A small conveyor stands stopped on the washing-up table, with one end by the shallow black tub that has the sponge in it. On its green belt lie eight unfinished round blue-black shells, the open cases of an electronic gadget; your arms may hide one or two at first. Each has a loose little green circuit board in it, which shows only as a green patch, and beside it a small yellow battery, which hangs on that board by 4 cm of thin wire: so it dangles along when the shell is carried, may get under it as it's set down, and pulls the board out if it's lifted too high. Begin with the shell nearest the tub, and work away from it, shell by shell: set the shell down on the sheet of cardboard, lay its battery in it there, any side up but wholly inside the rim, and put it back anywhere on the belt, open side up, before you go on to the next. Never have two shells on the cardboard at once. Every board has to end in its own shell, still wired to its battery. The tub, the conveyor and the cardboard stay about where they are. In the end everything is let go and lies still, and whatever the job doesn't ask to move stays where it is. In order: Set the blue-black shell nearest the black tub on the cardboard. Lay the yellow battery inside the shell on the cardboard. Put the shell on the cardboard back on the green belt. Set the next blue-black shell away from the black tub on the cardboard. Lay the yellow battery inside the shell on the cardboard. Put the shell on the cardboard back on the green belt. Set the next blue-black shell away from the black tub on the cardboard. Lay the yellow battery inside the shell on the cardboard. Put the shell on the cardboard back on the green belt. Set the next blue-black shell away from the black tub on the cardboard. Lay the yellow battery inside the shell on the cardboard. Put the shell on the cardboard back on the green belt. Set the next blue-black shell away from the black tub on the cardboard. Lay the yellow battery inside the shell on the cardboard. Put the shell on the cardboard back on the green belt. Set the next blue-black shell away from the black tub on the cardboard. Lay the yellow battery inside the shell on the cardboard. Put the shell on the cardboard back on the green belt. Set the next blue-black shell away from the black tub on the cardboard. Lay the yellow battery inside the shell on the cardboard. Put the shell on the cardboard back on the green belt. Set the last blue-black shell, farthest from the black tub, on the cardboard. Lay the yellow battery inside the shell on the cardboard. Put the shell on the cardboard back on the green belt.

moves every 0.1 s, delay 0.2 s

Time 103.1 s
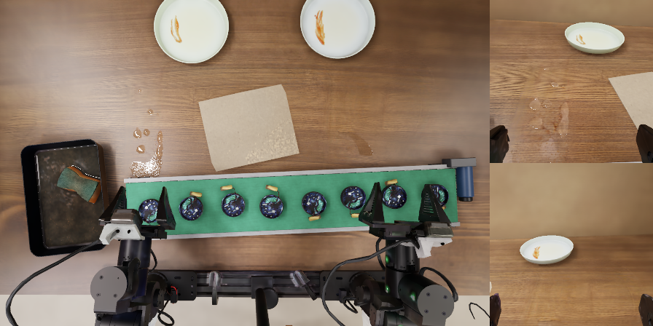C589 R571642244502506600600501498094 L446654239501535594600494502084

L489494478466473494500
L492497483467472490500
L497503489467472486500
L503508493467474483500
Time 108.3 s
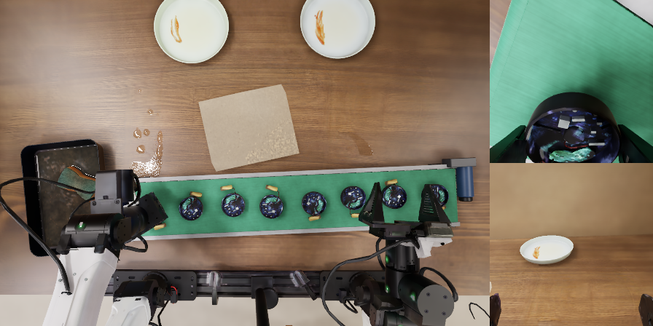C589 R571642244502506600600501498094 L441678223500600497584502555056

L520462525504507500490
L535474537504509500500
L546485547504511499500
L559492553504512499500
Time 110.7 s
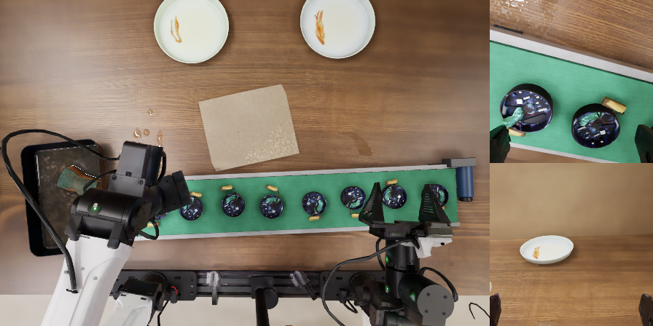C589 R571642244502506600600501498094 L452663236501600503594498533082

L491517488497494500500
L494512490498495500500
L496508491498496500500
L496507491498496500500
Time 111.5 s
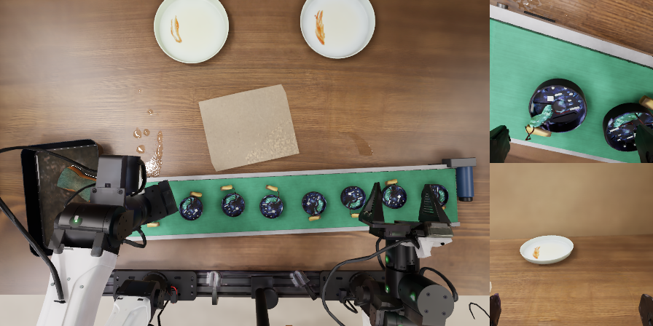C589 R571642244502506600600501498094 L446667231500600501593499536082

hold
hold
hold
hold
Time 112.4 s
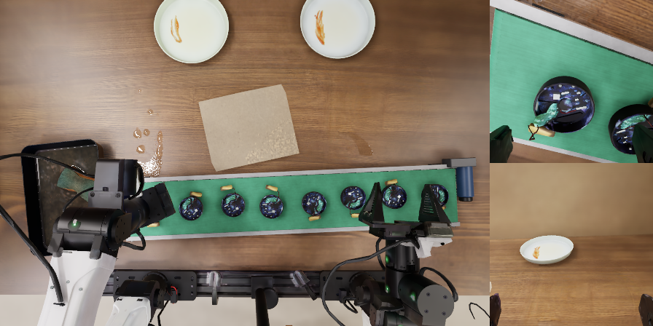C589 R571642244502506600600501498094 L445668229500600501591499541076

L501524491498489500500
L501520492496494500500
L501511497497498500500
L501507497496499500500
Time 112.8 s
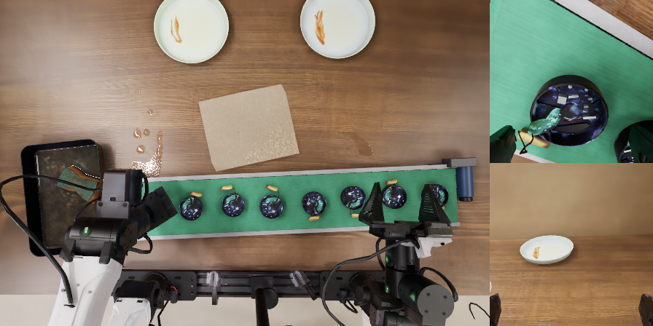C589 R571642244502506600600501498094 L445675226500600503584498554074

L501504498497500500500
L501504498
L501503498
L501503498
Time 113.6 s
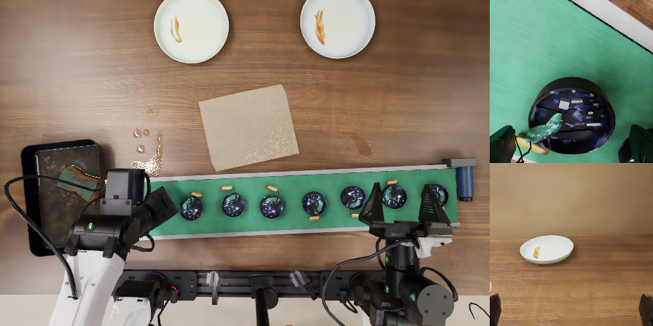C589 R571642244502506600600501498094 L445677226500600500583500555074

hold
L500500500500500500495
L500500500500500500495
L500500500500500500495
L500500500500500500495
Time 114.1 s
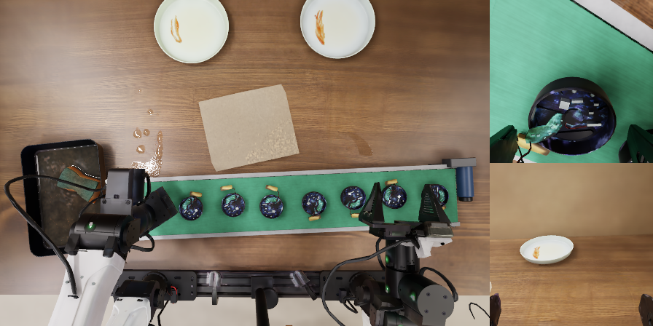C589 R571642244502506600600501498094 L445677226500600500583500555071

L500500500500500500495
L500500500500500500495
L500500500500500500495
L500500500500500500495
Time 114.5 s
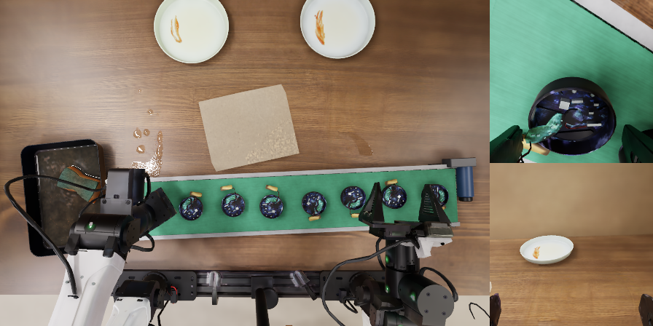C589 R571642244502506600600501498094 L445677226500600500583500555064

L500500500500500500495
L500500500500500500495
L500500500500500500495
L500500500500500500495
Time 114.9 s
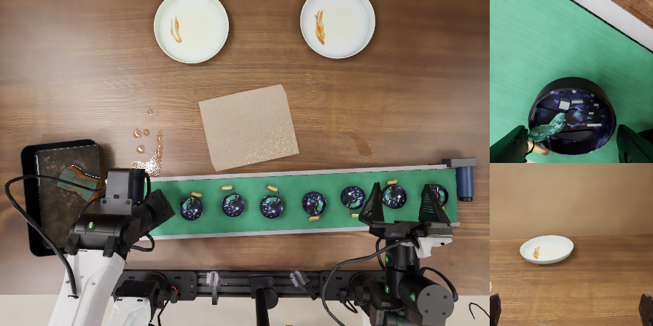C589 R571642244502506600600501498094 L445677226500600500583500555057

L500500500500500500495
L500500500500500500495
L500500500500500500495
L500500500500500500495
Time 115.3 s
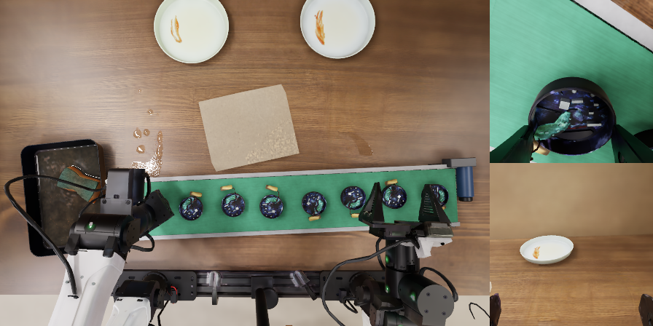C589 R571642244502506600600501498094 L445677226500600500583500555050

L500500500500500500495
L500500500500500500495
L500500500500500500495
hold
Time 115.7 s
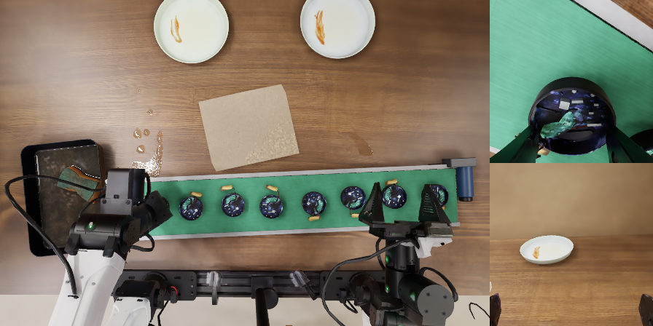C589 R571642244502506600600501498094 L445677226500600500583500555043

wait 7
L500488505502500500500
L500476510505500500500
L500469511506513500540
L500466514508526500540
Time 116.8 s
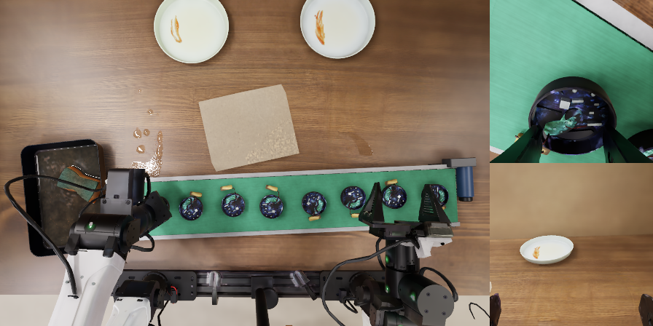C589 R571642244502506600600501498094 L445677225500600499583500555040

L500471512507543501523
L500476511506554501500
L499488510504562501500
L499498509502566501500
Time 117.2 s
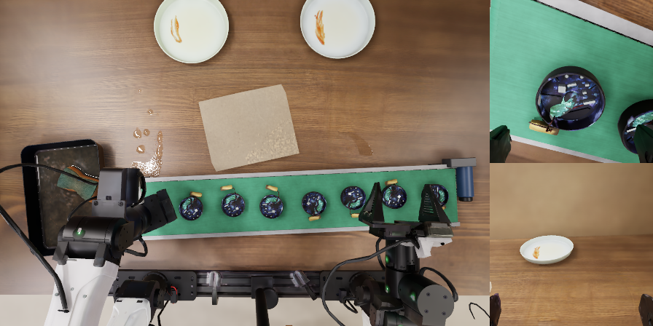C589 R571642244502506600600501498094 L445670226500600501594499534082

L499504504501554501500
L499507500499541501500
L499504498499526500500
L499503497499515500500
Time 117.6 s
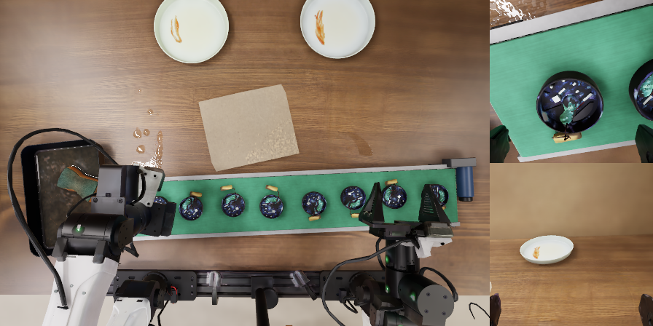C589 R571642244502506600600501498094 L446670227501600501598499480082

L499501500500509500500
L499501500500505500500
L499500500500503500500
hold
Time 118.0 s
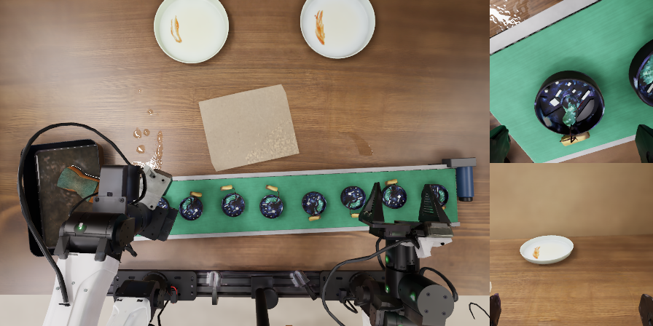C589 R571642244502506600600501498094 L446671226501600500594499465082

hold
hold
hold
hold
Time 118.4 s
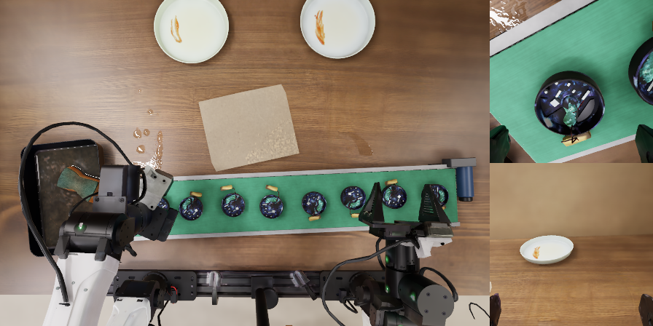C589 R571642244502506600600501498094 L446671226501600500593499463082

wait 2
L500506500
L500512500
L500520499500500500500
L499525499
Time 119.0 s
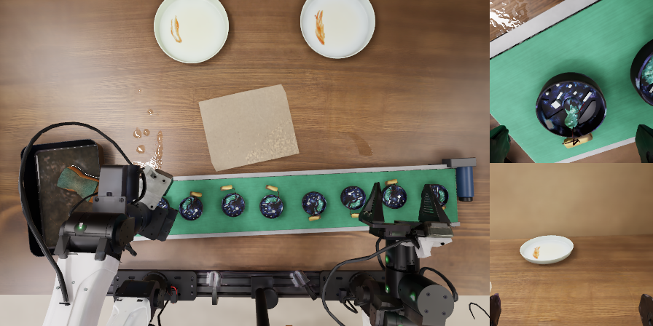C589 R571642244502506600600501498094 L445672226501600500593499463082

L499520498
L500514497
L500506499
L500503500
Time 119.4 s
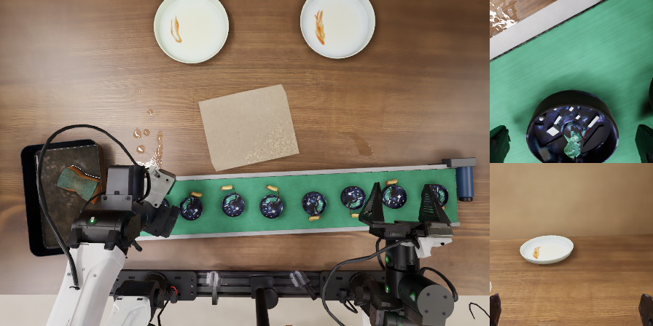C589 R571642244502506600600501498094 L445680226501600500593499463082

hold
hold
hold
L500500500500500500464
L500500500500500500464
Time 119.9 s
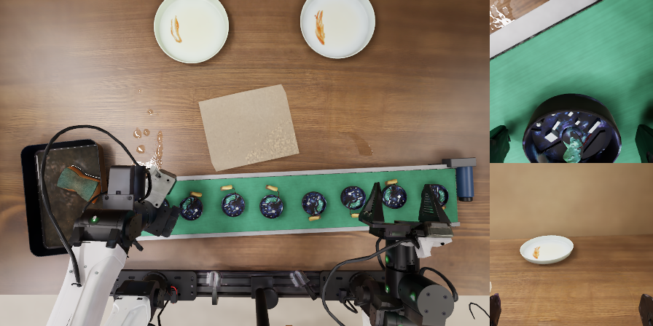C589 R571642244502506600600501498094 L445681226501600500593499463082

L500500500500500500483
L500500500500500500492
L500500500500500500492
L500500500500500500492
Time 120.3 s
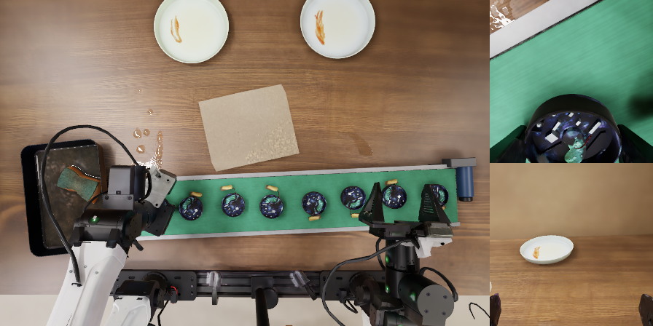C589 R571642244502506600600501498094 L445681226501600500593499463056

L500486505502500500490
L500473510505500500490
L503459513506501500490
L505450517509502500490
L513454520507503500490
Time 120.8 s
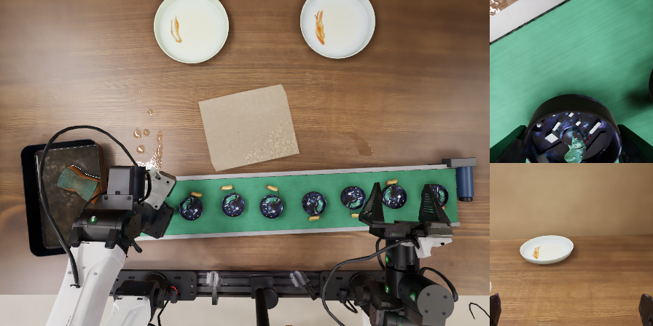C589 R571642244502506600600501498094 L445678225501600498593498463056

L520461522504503500490
L535473535504502499490
L545484545505501499490
L558491552504500499490
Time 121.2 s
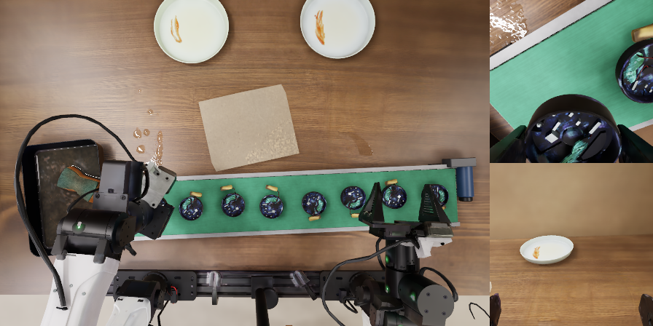C589 R571642244502506600600501498094 L449666229501600501591499458056

L566492558504498499490
L567494556502497499490
L564496552501497499490
L553502544503497499490
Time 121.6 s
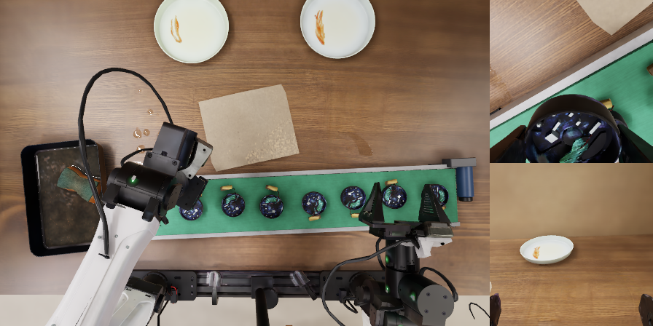C589 R571642244502506600600501498094 L467665245501600500588499453056

L544508538504498498490
L535514534503499499490
L531517536503499499490
L529518536503499499490
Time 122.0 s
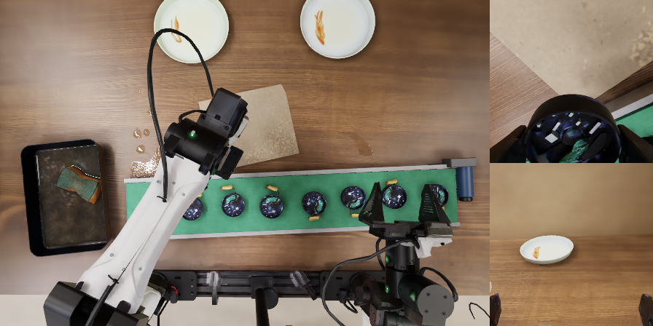C589 R571642244502506600600501498094 L483669259501600500588500453056

L528518537503499499490
L527516534503499499490
L525516531503500499490
L512517517501498500490
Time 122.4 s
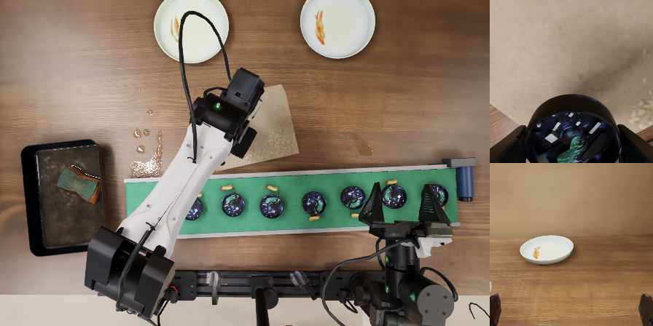C589 R571642244502506600600501498094 L489678270501600500589500454056

L500518507499497501490
L498510502499497501490
L500505500
L500503500
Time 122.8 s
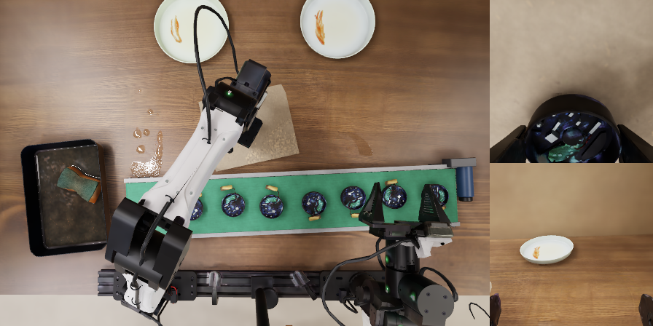C589 R571642244502506600600501498094 L492685274500600500589500454056

L500503500
L500503500500498500523
L500503500500498500523
L499502499499498501515
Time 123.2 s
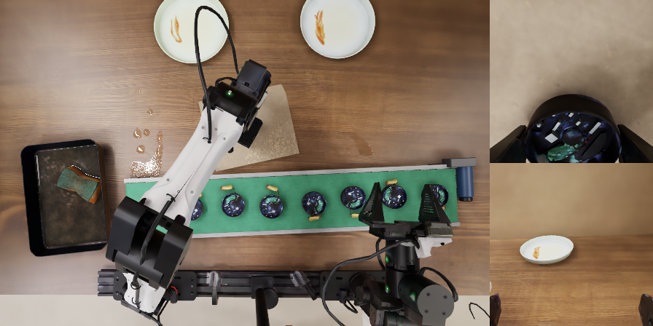C589 R571642244502506600600501498094 L492685275500600500589500454059

hold
hold
hold
L504475506504500498500
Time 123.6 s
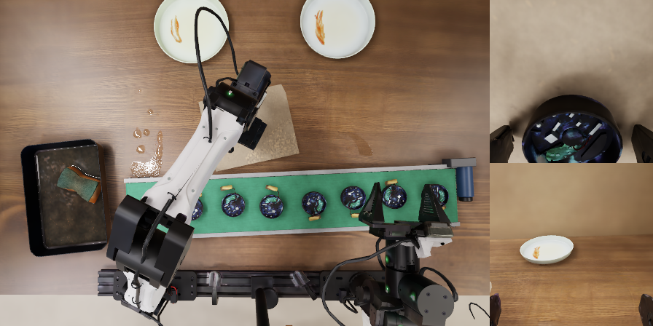C589 R571642244502506600600501498094 L492686274500600500590500455077

L506452511508500496500
L504439509509503496500
L502430505510505495500
L494446488509509496464
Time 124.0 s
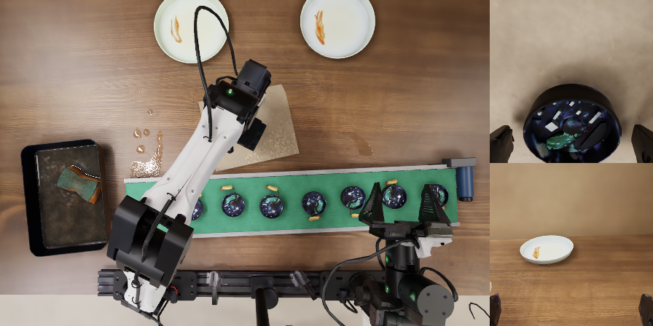C589 R571642244502506600600501498094 L491682273499600498590500456077

L487466474507512497464
L485497471501506500483
L489518479497500501500
L495515491498498501500
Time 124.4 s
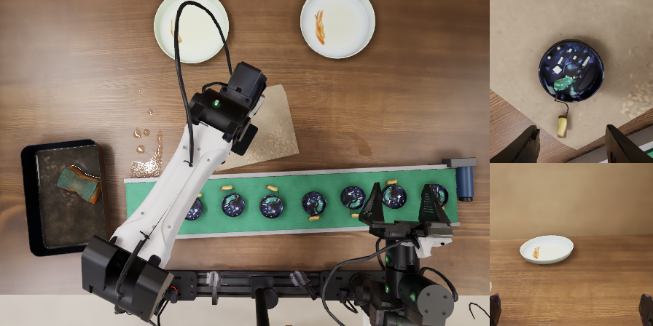C589 R571642244502506600600501498094 L489672268501600502587500452043

L497505496
hold
hold
L494496498503508499490
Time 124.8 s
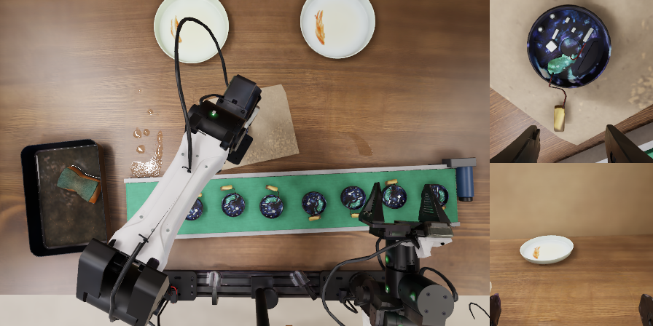C589 R571642244502506600600501498094 L487676264500600499588500452043

L490492497506516498490
L487506493504518498495
L488516495503516499500
L492520495500507500500
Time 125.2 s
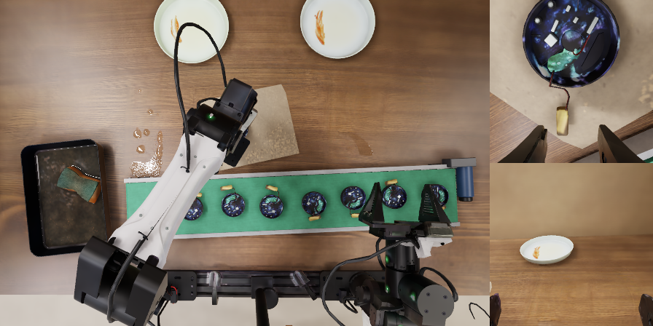C589 R571642244502506600600501498094 L485679263500600499585499447033

L495520494498499501500
L498513497499497500500
L498509497
L498503498
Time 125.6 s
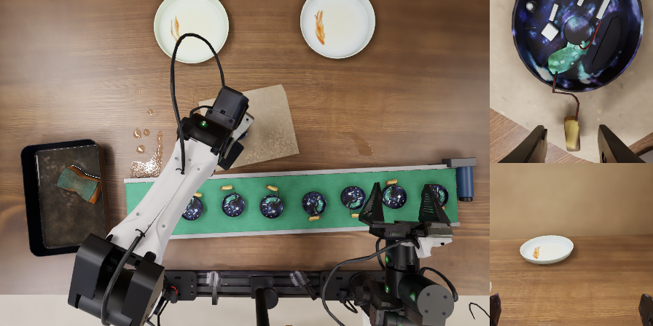C589 R571642244502506600600501498094 L482685262501600500582500443033

hold
hold
hold
L500501499500500500472
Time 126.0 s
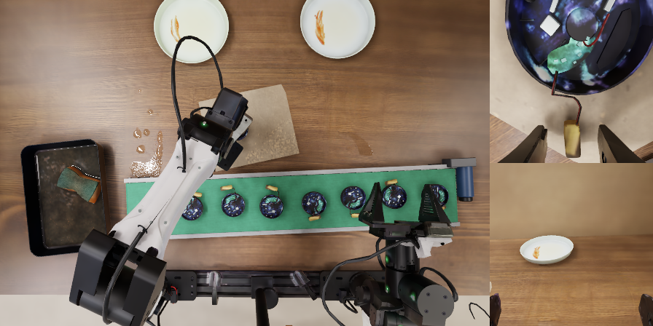C589 R571642244502506600600501498094 L482686262501600500583499444033

L500501499500500500472
L500500499500500500489
hold
hold
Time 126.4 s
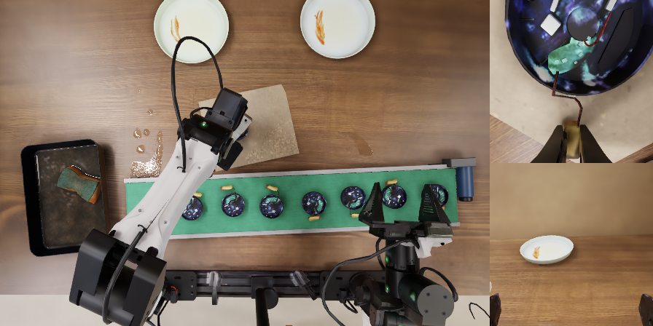C589 R571642244502506600600501498094 L482686262501600500583500444009

hold
L502479505503500499492
L505459511507500497492
L515462516505487498492
L526467524505475498492
L532477532505460498492
